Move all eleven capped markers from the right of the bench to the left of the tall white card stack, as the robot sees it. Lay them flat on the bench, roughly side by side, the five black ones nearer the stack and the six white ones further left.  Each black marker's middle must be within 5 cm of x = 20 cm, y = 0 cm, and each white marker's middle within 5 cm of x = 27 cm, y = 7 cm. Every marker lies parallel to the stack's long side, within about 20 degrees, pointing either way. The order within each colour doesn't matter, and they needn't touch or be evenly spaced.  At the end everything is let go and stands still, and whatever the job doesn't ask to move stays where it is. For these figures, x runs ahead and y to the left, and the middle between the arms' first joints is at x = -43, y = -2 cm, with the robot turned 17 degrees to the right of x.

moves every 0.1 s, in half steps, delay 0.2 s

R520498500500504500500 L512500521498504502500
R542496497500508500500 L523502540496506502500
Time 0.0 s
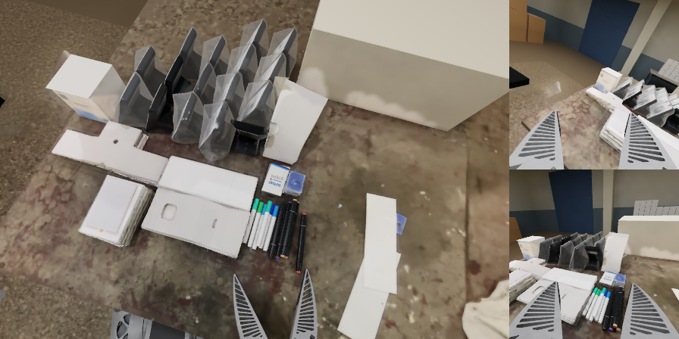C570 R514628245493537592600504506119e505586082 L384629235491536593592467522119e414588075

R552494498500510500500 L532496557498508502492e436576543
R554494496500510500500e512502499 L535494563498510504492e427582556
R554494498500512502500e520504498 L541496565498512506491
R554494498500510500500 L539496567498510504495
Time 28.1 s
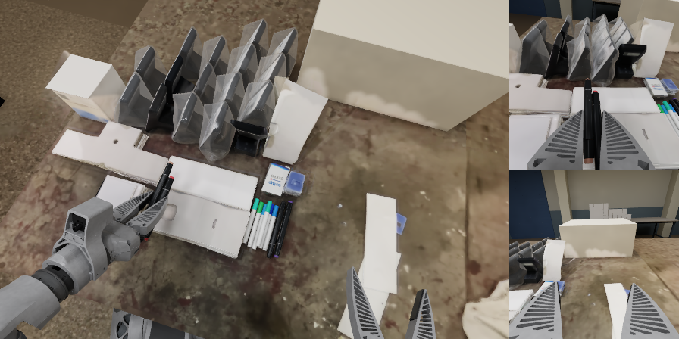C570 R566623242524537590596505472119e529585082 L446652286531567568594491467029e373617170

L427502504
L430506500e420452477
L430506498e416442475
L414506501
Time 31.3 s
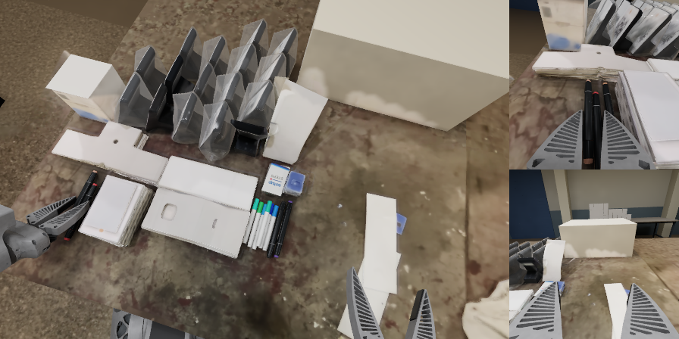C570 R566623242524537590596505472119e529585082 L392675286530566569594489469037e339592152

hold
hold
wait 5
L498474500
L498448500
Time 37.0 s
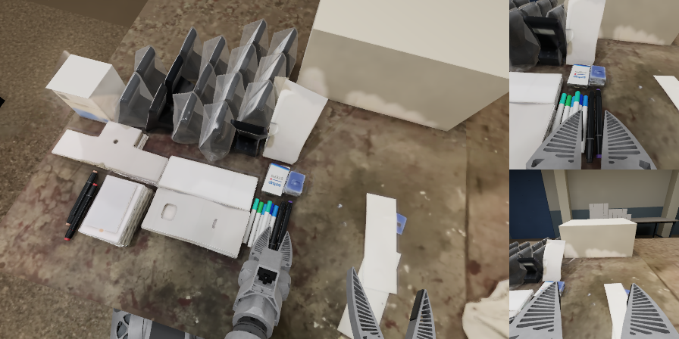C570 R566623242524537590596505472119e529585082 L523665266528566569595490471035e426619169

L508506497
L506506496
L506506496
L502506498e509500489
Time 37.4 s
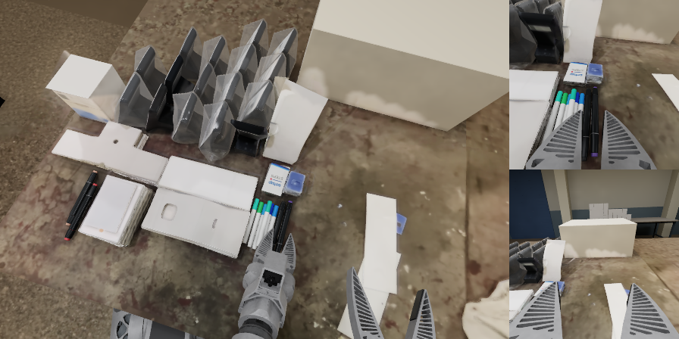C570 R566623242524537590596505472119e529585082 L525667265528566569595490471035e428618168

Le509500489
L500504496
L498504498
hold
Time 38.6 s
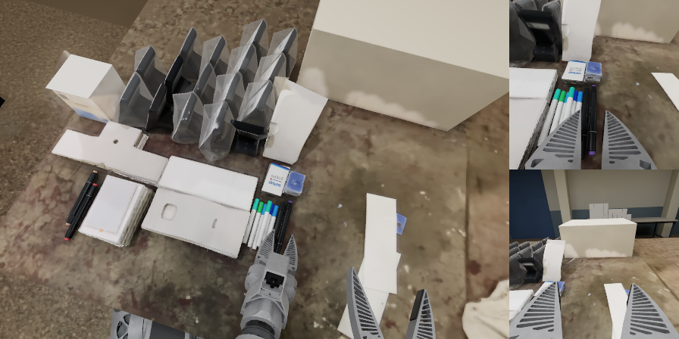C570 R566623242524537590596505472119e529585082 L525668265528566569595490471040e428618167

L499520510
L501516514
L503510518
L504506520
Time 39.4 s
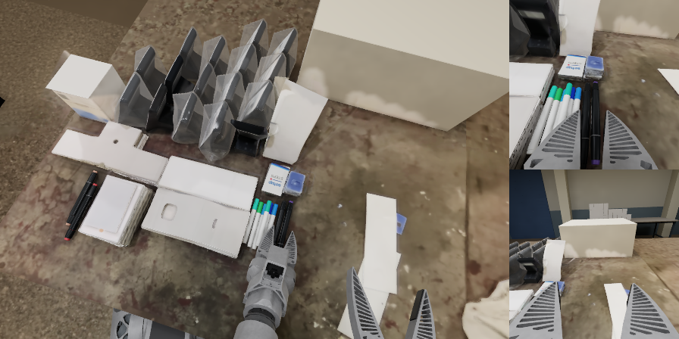C570 R566623242524537590596505472119e529585082 L526675269528567569595490471041e429616171

L515500517e506484531
L513498517e503484532
L501500516
L495504508
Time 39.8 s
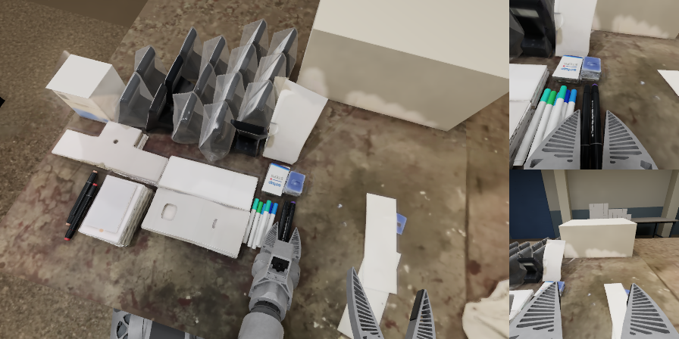C570 R566623242524537590596505472119e529585082 L529675272528567569595490471041e430614174

L496502502
hold
L500500500500500500482
L500502500500500500482e497496510
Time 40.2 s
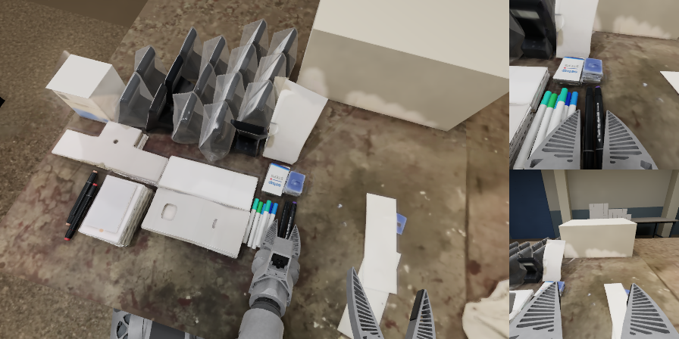C570 R566623242524537590596505472119e529585082 L529676273528566570595490471041e430614176

L500502500500500500492
L494500506502498502493
L498500502500498500494
L500500500500500500494
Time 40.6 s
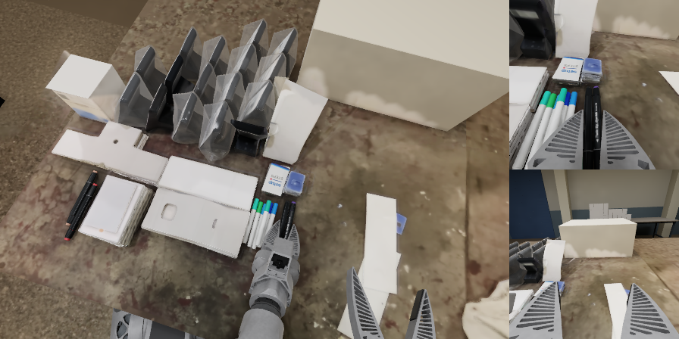C570 R566623242524537590596505472119e529585082 L529676273528566570595490472030e429614177

L500498500500500500504
L500494500500500500490
L500480500500500500504
L502466498
L502450500
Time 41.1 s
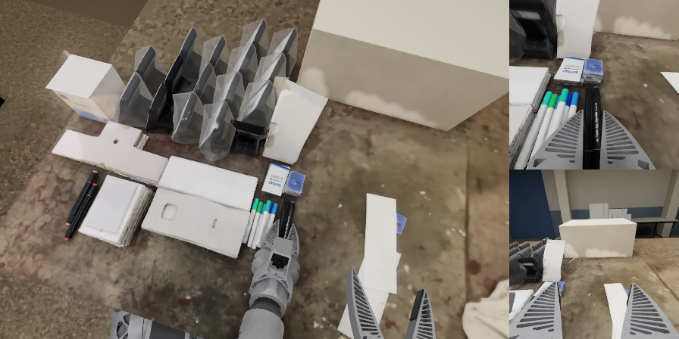C570 R566623242524537590596505472119e529585082 L528675273527566570595491472030e430614177

L506438498
L506460496
L506484496
L502498496
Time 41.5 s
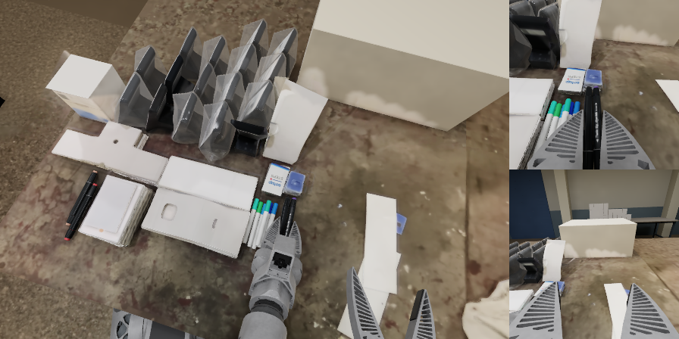C570 R566623242524537590596505472119e529585082 L528665273527566570595491472030e430613177

L504500496
L504500496
L504500496
hold
hold
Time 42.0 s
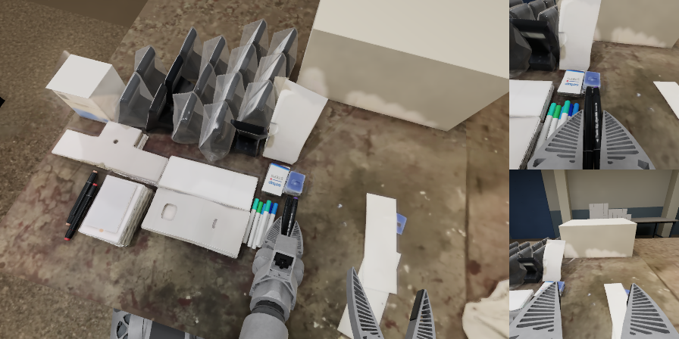C570 R566623242524537590596505472119e529585082 L529665273527566570595491472030e430613177

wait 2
L477486506
L457472511
L438462517
L430458516500502500500
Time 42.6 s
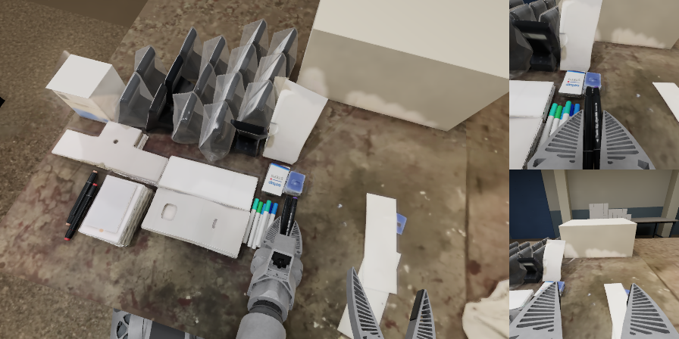C570 R566623242524537590596505472119e529585082 L524661274528566570595490472030e427615177

L430464516
L433472515
L435480511e475516484
L433484511502502502500e475516484
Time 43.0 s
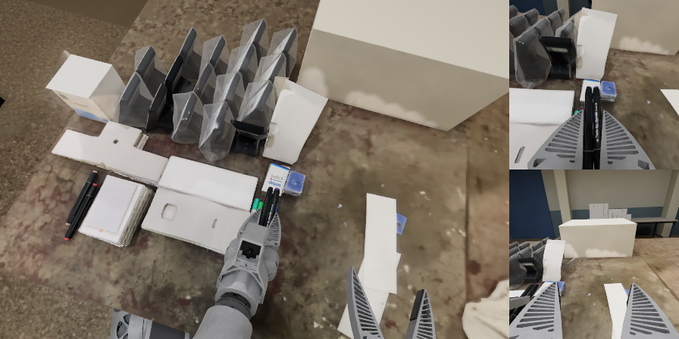C570 R566623242524537590596505472119e529585082 L512654277528566569595489471030e422618175

L433492509
L429496510
L431500509
L431500507
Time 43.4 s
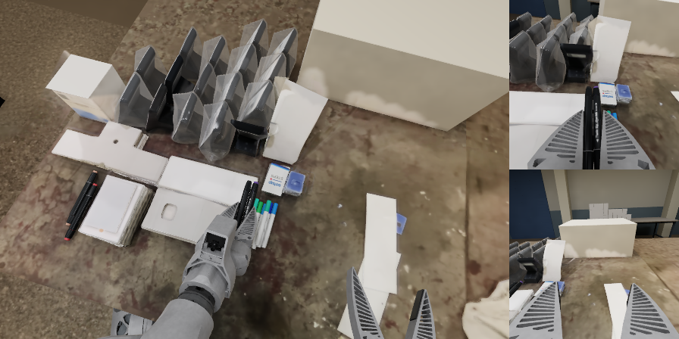C570 R566623242524537590596505472119e529585082 L498652280528566570595490471030e415620173

L431502507
L433502509
L431502509
L431502509
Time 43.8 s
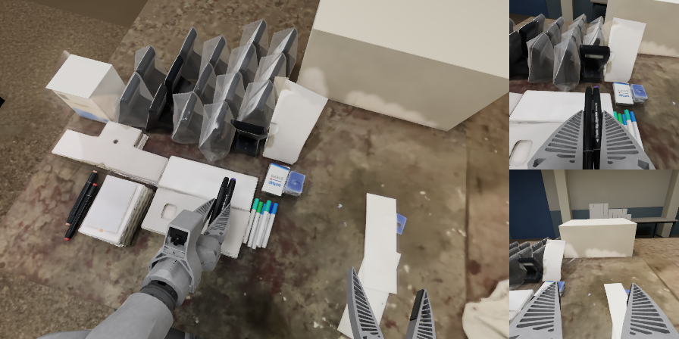C570 R566623242524537590596505472119e529585082 L484652282528566570595490471030e407622172

L431502507
L431502507
L431502509
L431502509
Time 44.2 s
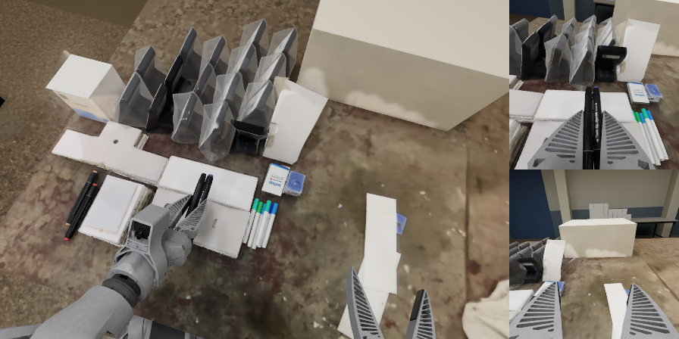C570 R566623242524537590596505472119e529585082 L468652284529566569595490471030e396623170

L431500509
L429498512500500500500
L429498512
L427496512e424478502
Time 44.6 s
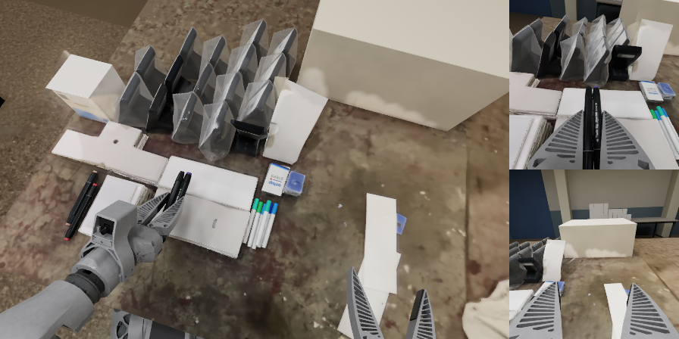C570 R566623242524537590596505472119e529585082 L456652285529566569595489471030e386622170

L429498510e418472501
L416496519
L422496516
L429496512
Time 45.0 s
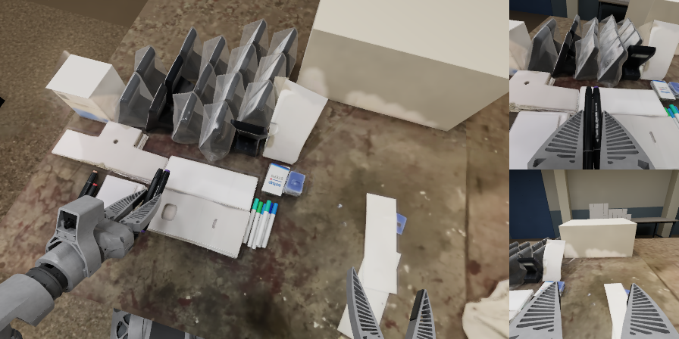C570 R566623242524537590596505472119e529585082 L442653287529567569595489471030e373618169

L431498511e420454492
L431500509e415446489
L417502513
L421498514
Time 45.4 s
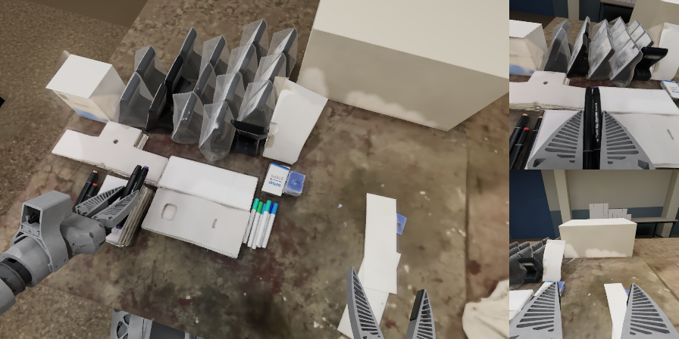C570 R566623242524537590596505472119e529585082 L427652289530566569595488470030e358610166

L425502508
L425504508e437440481
L425508508e439436483
L417506511
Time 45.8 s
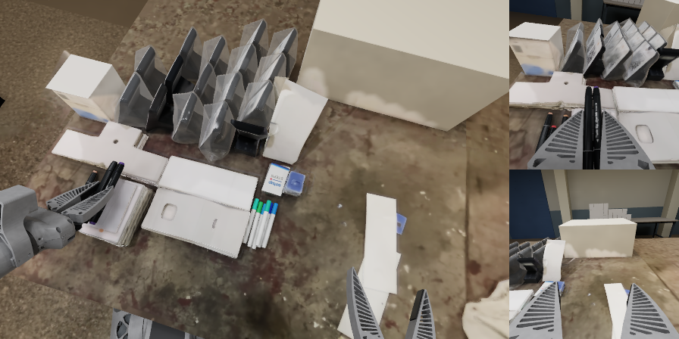C570 R566623242524537590596505472119e529585082 L413652290530566569595488470030e348601163

L423512510500500502500
L427520510
L431530509
L435536509
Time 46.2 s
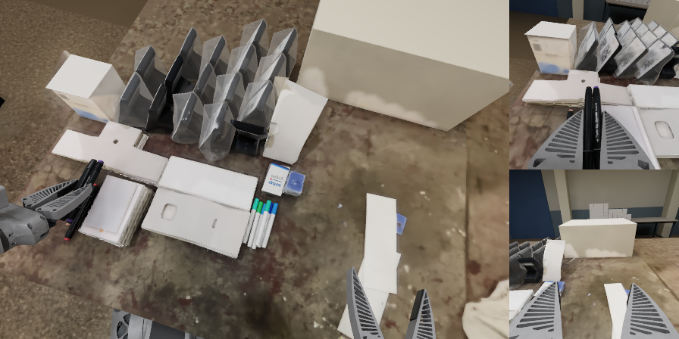C570 R566623242524537590596505472119e529585082 L401655292530566569595488470030e341593160

L439542509
L443546509
L451546508
L461542505
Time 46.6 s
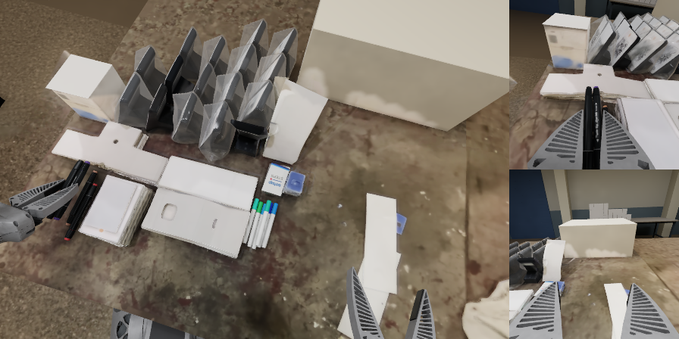C570 R566623242524537590596505472119e529585082 L389663294530566569595489470030e338590158

L472534504
L484528503
L492526503
L498522502
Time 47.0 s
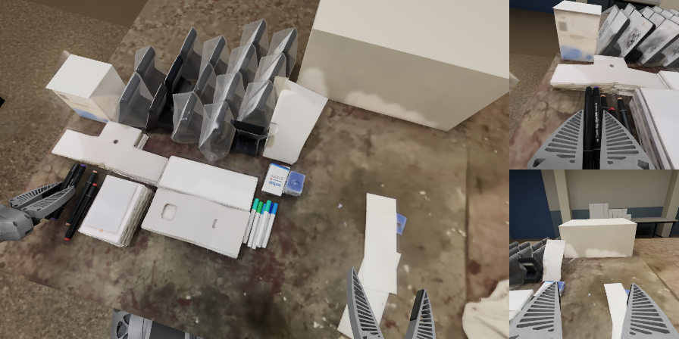C570 R566623242524537590596505472119e529585082 L383671295529567569595489470030e338589158

L500516504
L500512504
L500508504
L504500502
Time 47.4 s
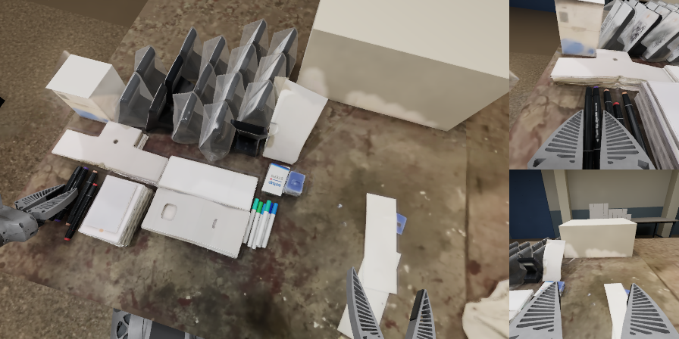C570 R566623242524537590596505472119e529585082 L383676294529567568595489471030e339590158

L510498503
L512498501
L512498499
L508498499502502500514
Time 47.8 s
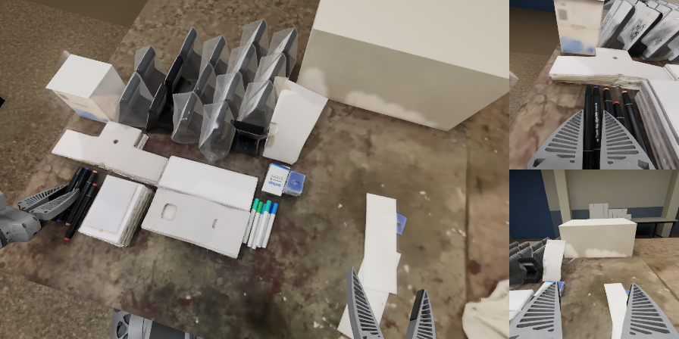C570 R566623242524537590596505472119e529585082 L384676295529567569595489471030e339591158

L504500498500502500506
hold
hold
hold
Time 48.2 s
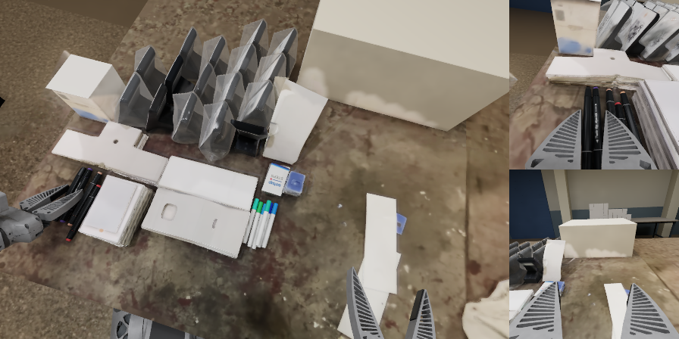C570 R566623242524537590596505472119e529585082 L385676294530566569595489470036e339591158

hold
hold
hold
hold
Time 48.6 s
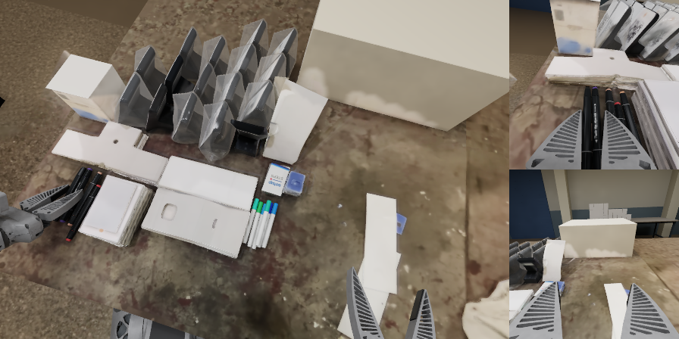C570 R566623242524537590596505472119e529585082 L385676294530566569595489470036e339591157

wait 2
L498478494
L495456486
L499460464502500500495
L502476444500500500495
L510496431500500500491
L510508429500498502493
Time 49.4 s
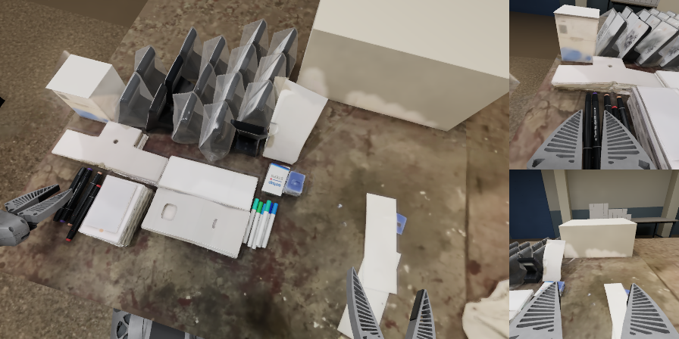C570 R566623242524537590596505472119e529585082 L384667289530565570595489470030e336588152

L514516425500498500491
L514514425500500500494
L514516425500500500491
L514514425500498500494e508502430
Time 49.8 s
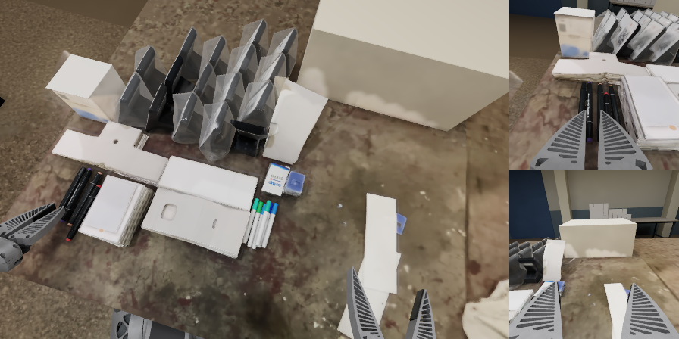C570 R566623242524537590596505472119e529585082 L385666277528564571595491471017e335585140

L512514427500498500494e512502429
L514516425
L513526437500498500492
L512538449500498500495
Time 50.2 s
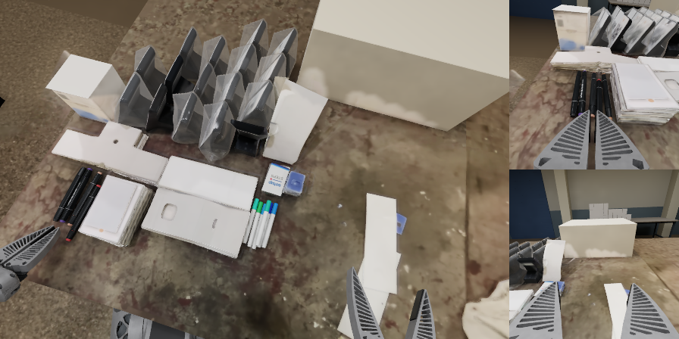C570 R566623242524537590596505472119e529585082 L386667264527564572596493471005e336584128

L508540475
L506538494
L503520512
L502502522
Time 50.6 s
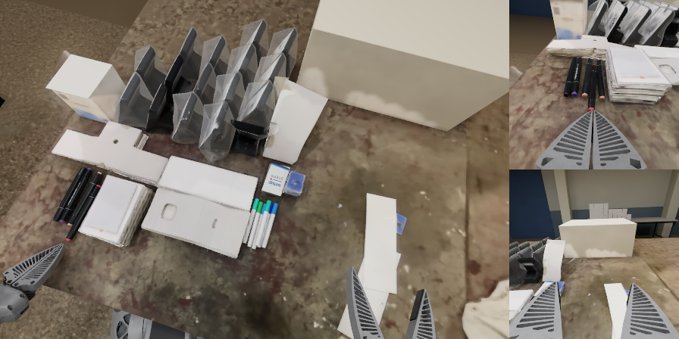C570 R566623242524537590596505472119e529585082 L388676257526565572596493472000e338585123

L504496528
L504496530
L502496528
L502496522
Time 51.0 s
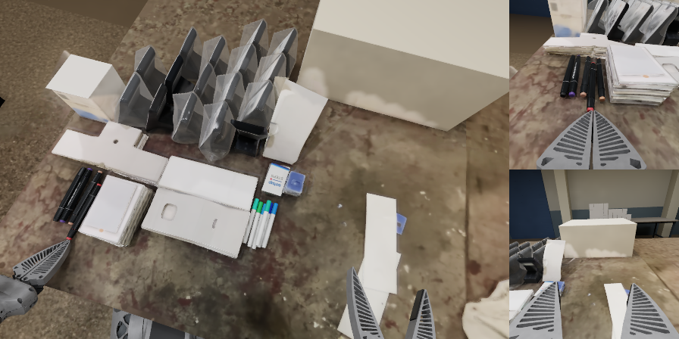C570 R566623242524537590596505472119e529585082 L389677261526564572596493471000e338587126

L503498518
L501498512
L499498510
L501500510
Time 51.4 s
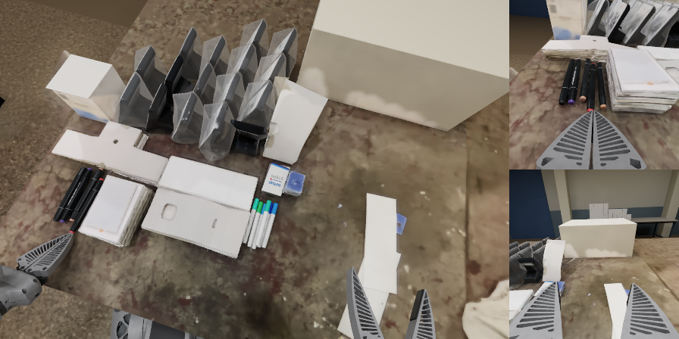C570 R566623242524537590596505472119e529585082 L390677265526564572596493471000e338589130

L503498512
L503498512
L501498512
L499498508
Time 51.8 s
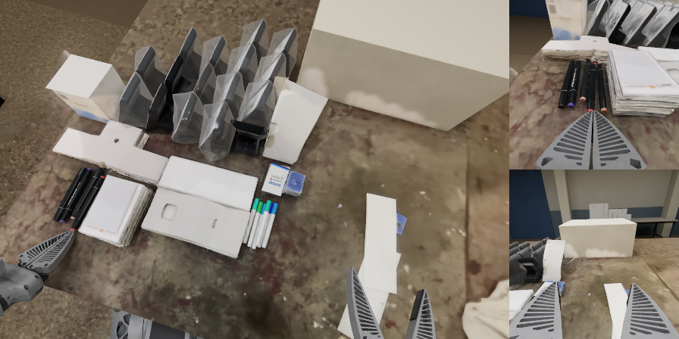C570 R566623242524537590596505472119e529585082 L391677267526564572596493471000e338590131

L500500504
hold
hold
L499476492
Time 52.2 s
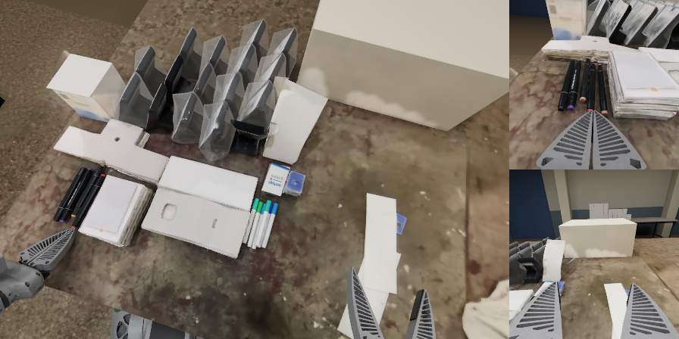C570 R566623242524537590596505472119e529585082 L390676267526564572596493472000e338589131

L495452484
L503424484
L511404489
L532418505500500500514
L551444516500500500506
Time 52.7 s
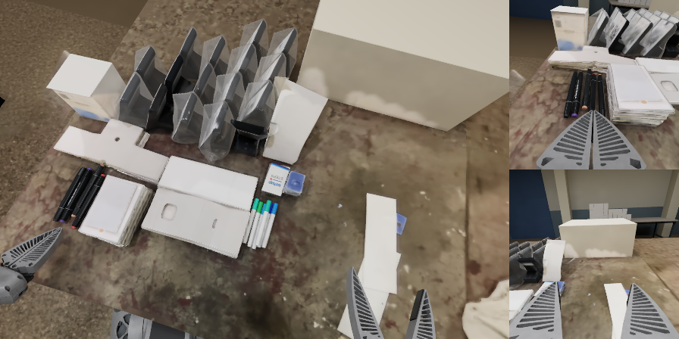C570 R566623242524537590596505472119e529585082 L391659266526564573596492473001e337587131

L560460531
L559472539
L561478539504500500505e524550554
L561480541506500500505e530554555
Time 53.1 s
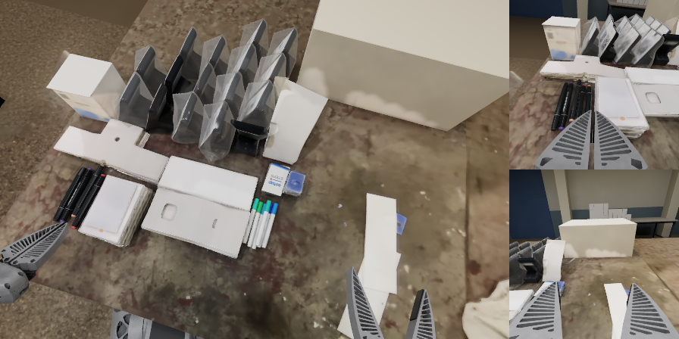C570 R566623242524537590596505472119e529585082 L401655269526565572596492473002e338590137

L563480541504500500506
L561482539504498500505
L563480541
L563484539
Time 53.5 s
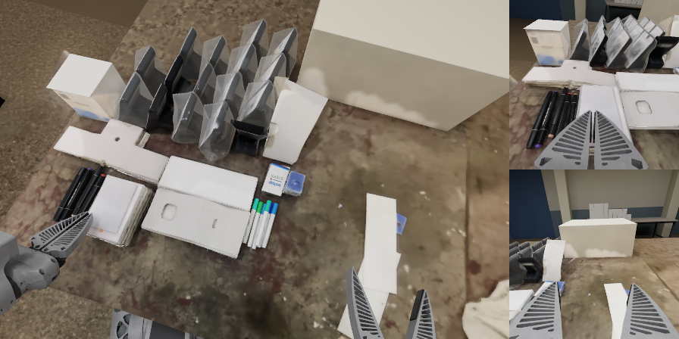C570 R566623242524537590596505472119e529585082 L414654275525564572596494472005e344599148

L561484539502500498505
L563486537502500498505
L566486531
L566486529
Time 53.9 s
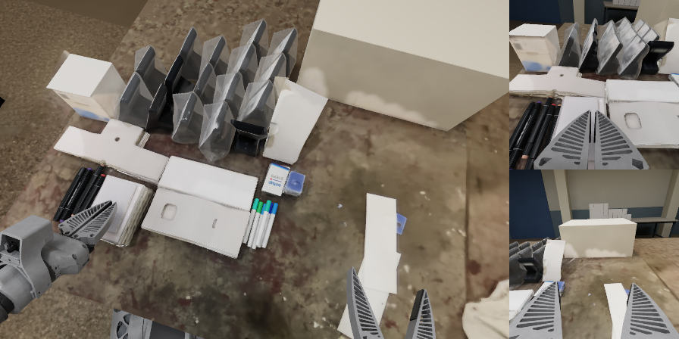C570 R566623242524537590596505472119e529585082 L427654282525564573596494472008e352606159

L566488523504500500500
L569490520
L569490514502500500505
L569490510502500500505
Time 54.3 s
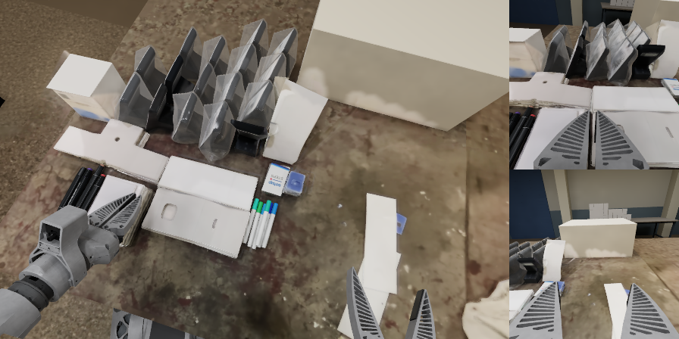C570 R566623242524537590596505472119e529585082 L441653285525563573596495472008e361611168

L570490504502500498505
L570492498
L571494496
L571492496
